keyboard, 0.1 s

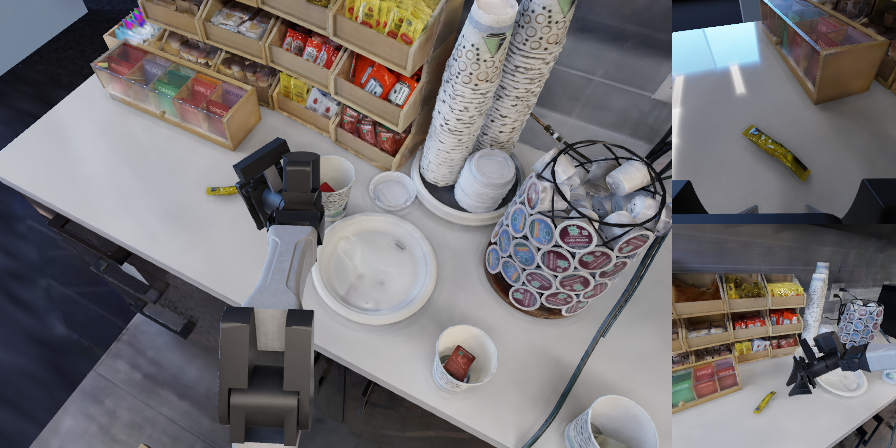R -148 725 506, -61 44 66, 74 1 68, 40. Camera 769, 0 85 53, 100 0 0

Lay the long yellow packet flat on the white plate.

> a3 f2 w3 x1
